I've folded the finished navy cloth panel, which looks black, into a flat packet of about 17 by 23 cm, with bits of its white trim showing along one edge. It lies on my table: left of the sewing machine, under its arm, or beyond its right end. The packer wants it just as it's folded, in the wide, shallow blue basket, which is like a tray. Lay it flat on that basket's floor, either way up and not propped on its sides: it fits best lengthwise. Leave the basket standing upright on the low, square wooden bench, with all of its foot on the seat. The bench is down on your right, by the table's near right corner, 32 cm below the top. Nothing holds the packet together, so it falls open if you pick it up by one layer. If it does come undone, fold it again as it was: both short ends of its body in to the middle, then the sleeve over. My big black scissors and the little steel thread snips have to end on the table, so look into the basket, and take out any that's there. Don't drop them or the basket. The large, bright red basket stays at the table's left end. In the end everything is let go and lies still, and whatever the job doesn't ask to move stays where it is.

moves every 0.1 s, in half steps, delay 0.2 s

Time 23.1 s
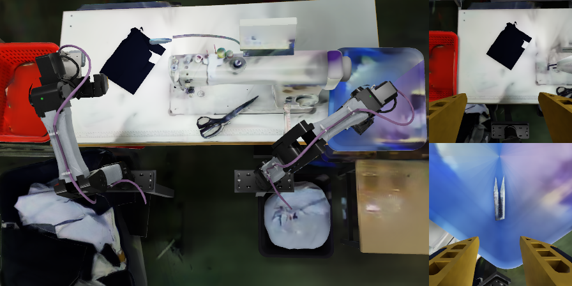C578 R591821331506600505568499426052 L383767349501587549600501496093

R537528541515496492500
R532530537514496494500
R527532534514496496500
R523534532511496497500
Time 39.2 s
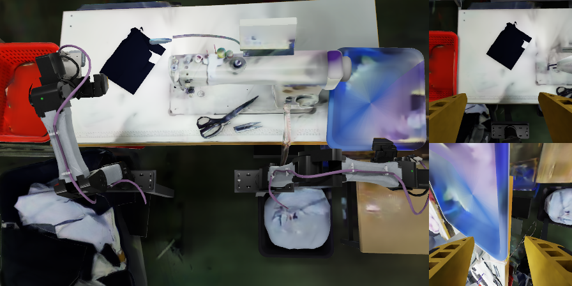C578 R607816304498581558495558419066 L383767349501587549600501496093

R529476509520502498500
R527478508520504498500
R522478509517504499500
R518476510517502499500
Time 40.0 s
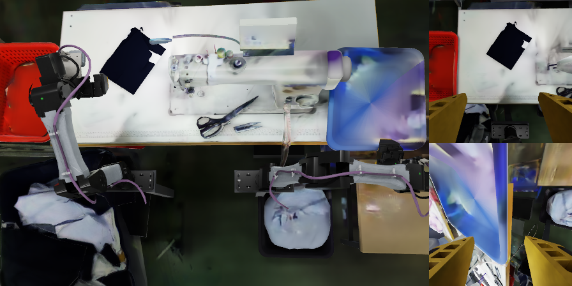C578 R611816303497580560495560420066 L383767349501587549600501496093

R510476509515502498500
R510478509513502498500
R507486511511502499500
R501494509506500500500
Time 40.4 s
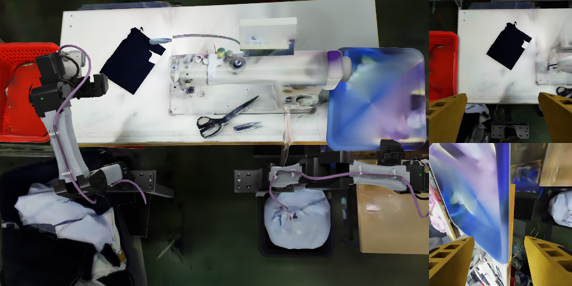C578 R613813304499577563495563423066 L383767349501587549600501496093

R501498504
hold
hold
hold
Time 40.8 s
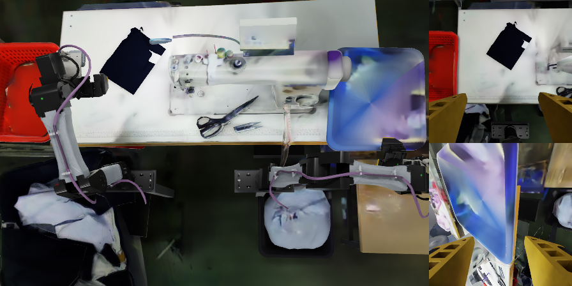C578 R613813305499575566495566425066 L383767349501587549600501496093

hold
R501526504496500501500
R501552511492498500500
R502572520489498501500
R502586526487498500500
R506582533488498498493
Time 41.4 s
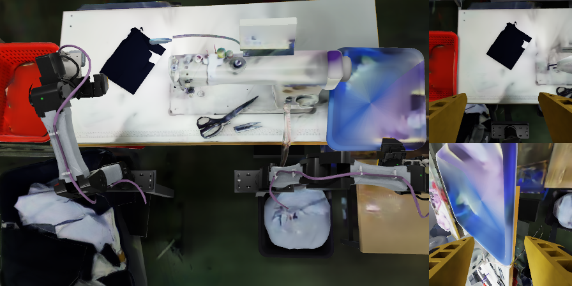C578 R612816305498576566495565425066 L383767349501587549600501496093

R510570535490500497493
R513556525491502495500
R512548521491504495495
R509544518493504496495
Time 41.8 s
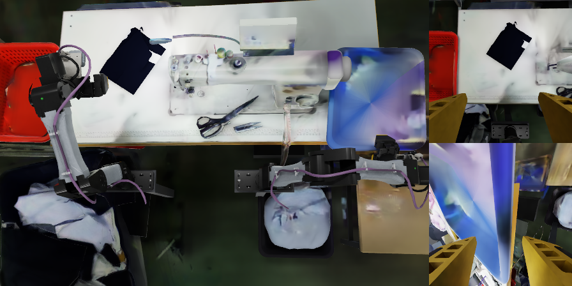C578 R612825311496577564496564423060 L383767349501587549600501496093

R505542516492504498500
R504540514492502498500
R503532509492502498500
R503530509492502498495
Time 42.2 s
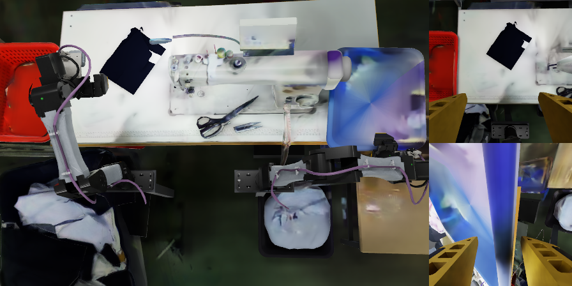C578 R613829313497577564496564423055 L383767349501587549600501496093

R501530509494502498495
R500534513494502500500
R498536512494502500500
R499530510494502500484
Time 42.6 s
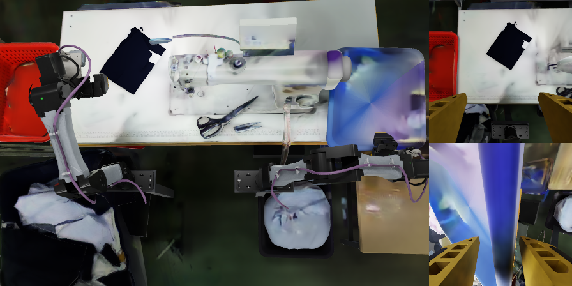C578 R613831314498577564496564423051 L383767349501587549600501496093

R498524506494502500484
R499520504494502500492
R499520504494502500500
R499520504494500500500
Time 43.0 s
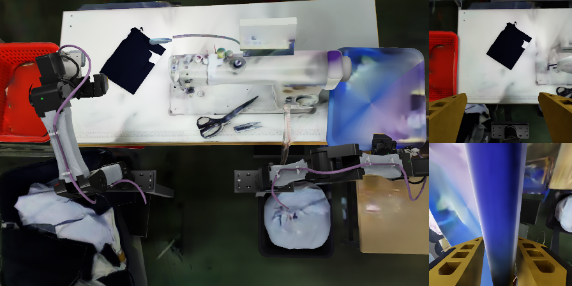C578 R613832315498577564496564423035 L383767349501587549600501496093

R499520504494500500500
R497516501494500500485
R498510499496502499485
R498506499496502499492
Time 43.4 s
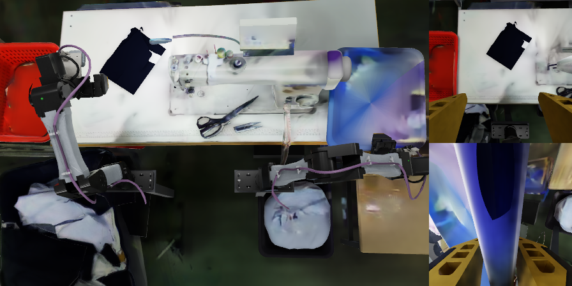C578 R614834316498578563496562422028 L383767349501587549600501496093

R496504499
R492500500
R490500499
R490498499499500504490
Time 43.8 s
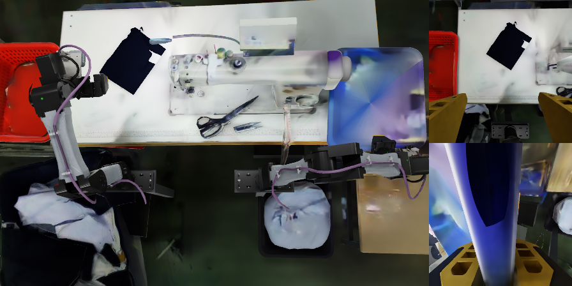C578 R615835316500578562496562422021 L383767349501587549600501496093

R490498499499498504490
R490500499499498504491
R490500499499498504491
R490500499499498504491
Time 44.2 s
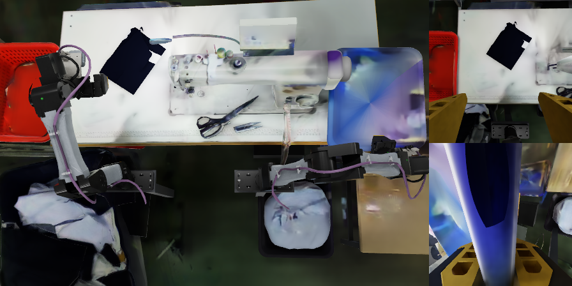C578 R614835316500578562496562422020 L383767349501587549600501496093

R490500499
R490500499
R492500500
R492500500
R492500500
R492500498
R492500498
R494500498
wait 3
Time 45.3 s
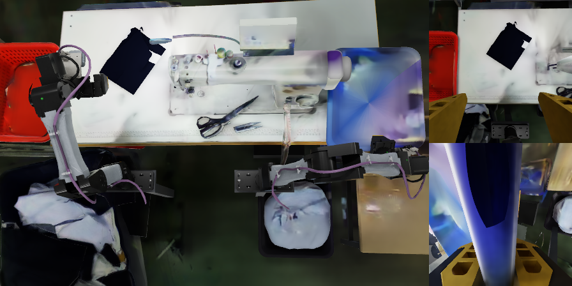C578 R614835316498578562496562422020 L383767349501587549600501496093

hold
R501490496504504499490
R502482492507508498490
R507474485509510497490
R512468481513514493490
R520462475516520490490
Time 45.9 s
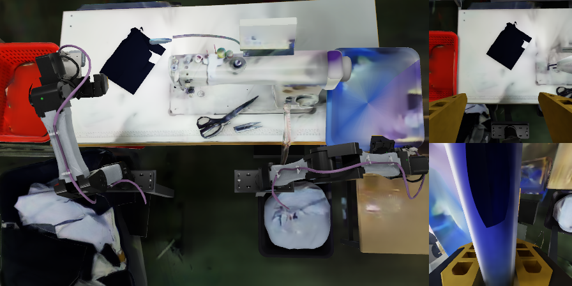C578 R612834316497579562495562421020 L383767349501587549600501496093

R529454467517524486490
R537450461519530485490
R547446464520530483490
R551444472519528479490
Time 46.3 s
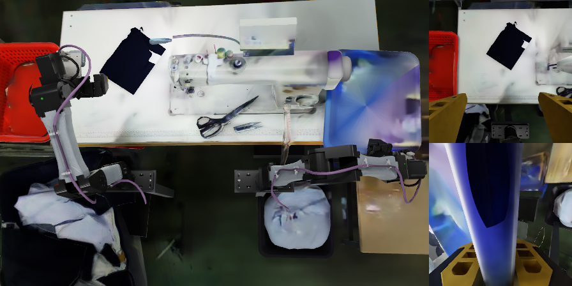C578 R610834311498578562488561422020 L383767349501587549600501496093

R553446485520520477490
R553444491519518474490
R557442493520516471490
R556440488520518471490
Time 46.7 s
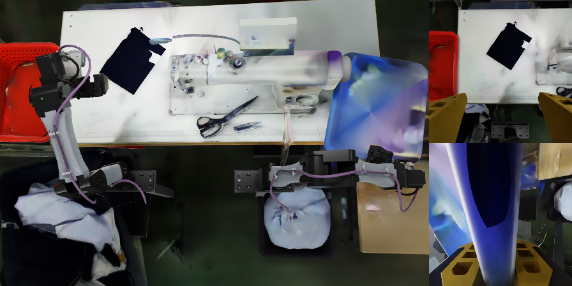C578 R610833307501578562479561423020 L383767349501587549600501496093

R559438485520518469490
R564438484521518467490
R564438489519514466490
R564438495520512464490
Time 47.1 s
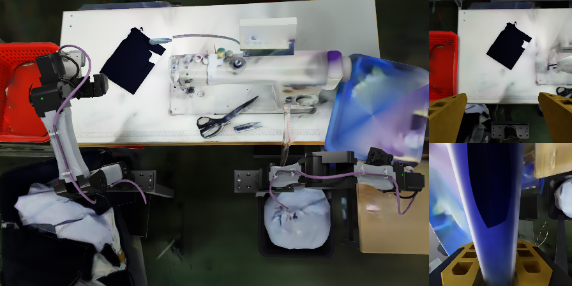C578 R610832304503578562473560425020 L383767349501587549600501496093

R563438501520508464490
R562440503520506462490
R562440503518506462490
R562440503518506462490
